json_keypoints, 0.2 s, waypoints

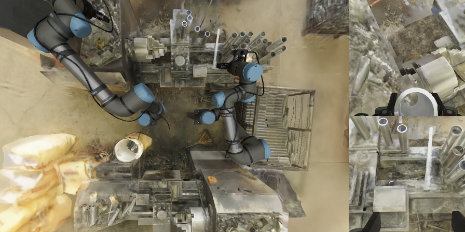R 380 -335 1344, 49 1 -87, 0 -100 -1, 87. L 620 421 1432, 37 -19 -91, -43 -90 1, 45. Camera 64 28 2137, -4 -1 -100, -2 -100 1
{"right": {"points": [320.5, -336.1, 1448.5, 379.8, -281.5, 1344.6, 379.9, -388.9, 1343.7]}, "left": {"points": [576.5, 443.9, 1541.2, 606.4, 392.0, 1432.2, 634.6, 450.7, 1431.4]}}

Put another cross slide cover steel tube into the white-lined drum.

{"right": {"points": [320.6, -336.1, 1448.5, 379.8, -281.5, 1344.6, 379.9, -388.9, 1343.7]}, "left": {"points": [348.6, 553.9, 1549.1, 389.1, 543.0, 1436.0, 387.0, 568.0, 1435.6]}}
